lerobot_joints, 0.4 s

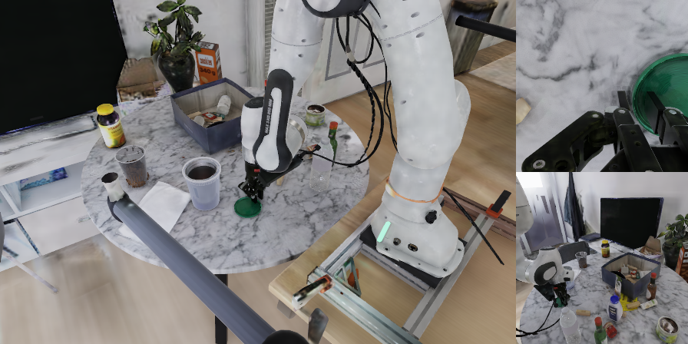R joints 14 28 0 -148 -4 178 21, 397 112 20, 0 0 -100, 4 100 0, 22. Camera -185 681 827, 54 -53 -65, -70 -71 0
{"j1.pos": 14.4, "j2.pos": 28.1, "j3.pos": 0.3, "j4.pos": -148.1, "j5.pos": -3.8, "j6.pos": 178.3, "j7.pos": 20.7, "grip.pos": 25}

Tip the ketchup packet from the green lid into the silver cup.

{"j1.pos": 13.9, "j2.pos": 15.9, "j3.pos": 1.2, "j4.pos": -152.0, "j5.pos": -3.5, "j6.pos": 169.6, "j7.pos": 20.7, "grip.pos": 60}
